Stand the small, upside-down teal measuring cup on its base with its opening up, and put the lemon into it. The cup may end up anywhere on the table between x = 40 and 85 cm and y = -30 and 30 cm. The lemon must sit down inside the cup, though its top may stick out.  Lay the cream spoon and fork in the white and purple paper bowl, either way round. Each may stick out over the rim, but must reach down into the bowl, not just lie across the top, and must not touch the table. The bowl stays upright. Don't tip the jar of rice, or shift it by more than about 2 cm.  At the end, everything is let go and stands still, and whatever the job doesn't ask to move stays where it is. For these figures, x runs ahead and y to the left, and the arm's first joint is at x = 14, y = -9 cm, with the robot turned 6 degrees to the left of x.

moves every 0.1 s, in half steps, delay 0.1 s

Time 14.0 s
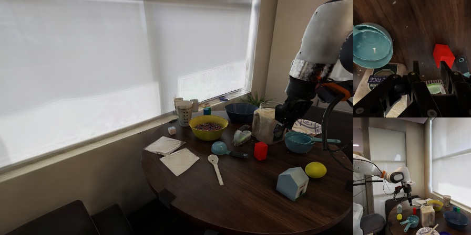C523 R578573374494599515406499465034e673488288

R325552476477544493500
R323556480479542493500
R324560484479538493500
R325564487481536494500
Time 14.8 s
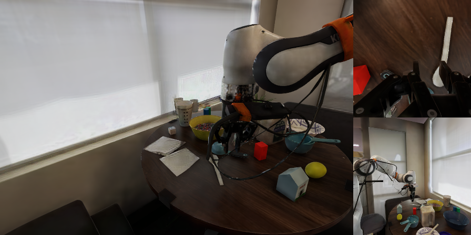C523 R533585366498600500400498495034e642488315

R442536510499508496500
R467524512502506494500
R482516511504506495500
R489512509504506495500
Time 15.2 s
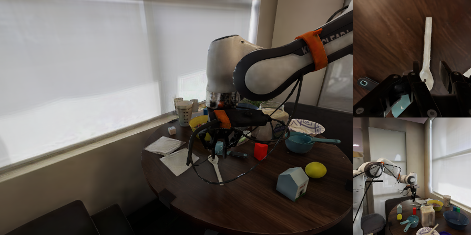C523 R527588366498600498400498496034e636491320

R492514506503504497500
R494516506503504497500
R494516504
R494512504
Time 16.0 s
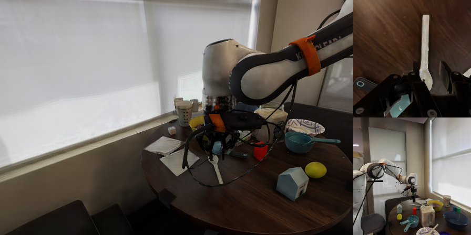C523 R526590367500600500400500498034e634492322

hold
hold
hold
hold
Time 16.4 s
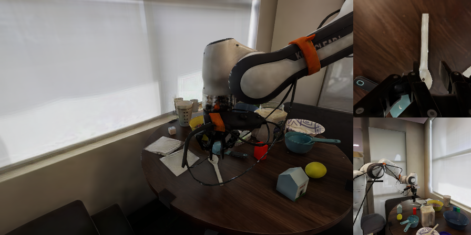C523 R526589367500600500400500498034e634492322

hold
R503516499
R504534501
R504550501
R501564504
R499560504
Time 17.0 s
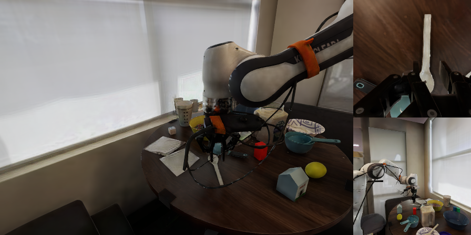C523 R526592367501600499400501498034e633493323

R499550504501498503500
R499536504
R499528504
R499522504
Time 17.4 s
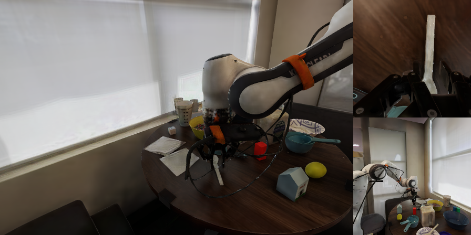C523 R526599367501600499400501497034e632494324

R499520504
R499520504
R499520504
R499520504
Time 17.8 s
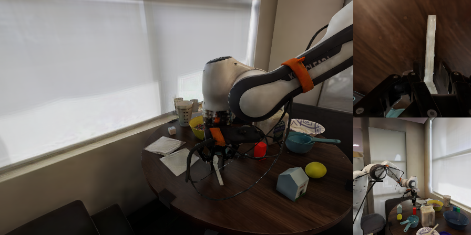C523 R526601367501600499400501497034e631494325

R499520504
R499518504501500503466
R499516504501500503466
R501514504502502501469
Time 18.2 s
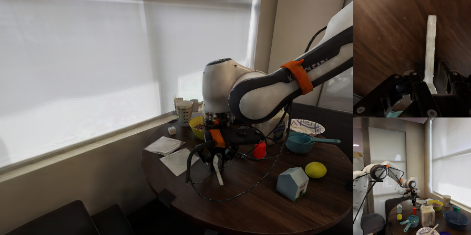C523 R526601367500600499400500497022e631494325

R503516505502502501479
R503516503502502501487
R503516503502500501487
R503516503502500501486
R503516503
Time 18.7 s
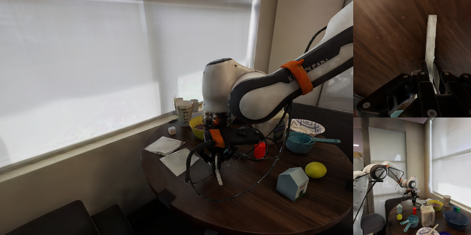C523 R526601367500600499400500497014e631494325

R503516503
R504516501
R504516501
R504516501
R504516501
R504516501
R511494491498498499490
R521472480498494499490
R549448466494486500490
R577422452490478499490
R614400447484470499490
R641386449480464498490
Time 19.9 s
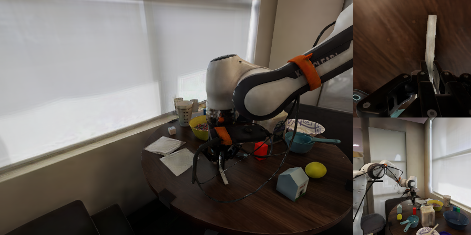C523 R532596364501600497401501489014e637491320

R663388459478458497490
R673396468476454496490
R676410478472450495490
R674420483470448496490
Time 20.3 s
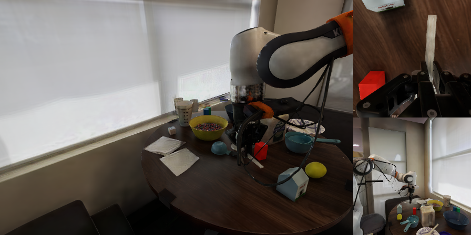C523 R552583362507599489404503471014e648487311

R670430495470446496490
R666436502470446494490
R662446513472448495490
R662452526475450492490
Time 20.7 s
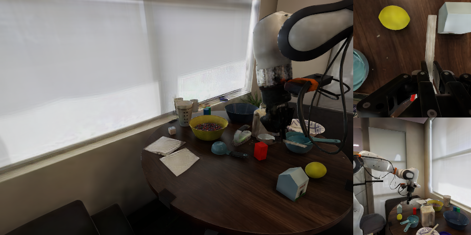C523 R581574365518596478416503445014e658485304

R660464544480454491490
R656470556482458492490
R648482568485464493490
R643490576487472496490
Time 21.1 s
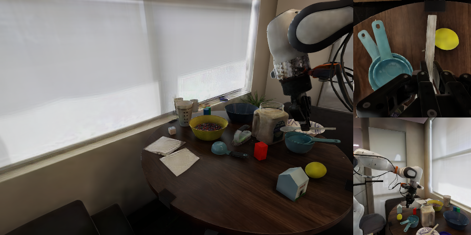C523 R602571374527593475428502431014e661485303

R634502586490480499490
R625512594492486499490
R611526606493490502490
R595538620497492503490
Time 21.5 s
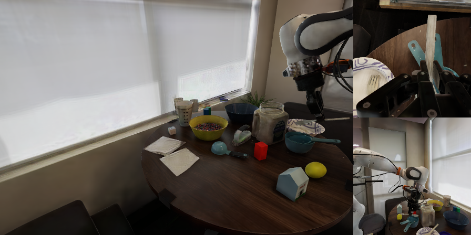C523 R624572388532591474433502426014e662485306

R576546626497494503490
R563550630497494503490
R544552617497494503490
R529554604497494501490
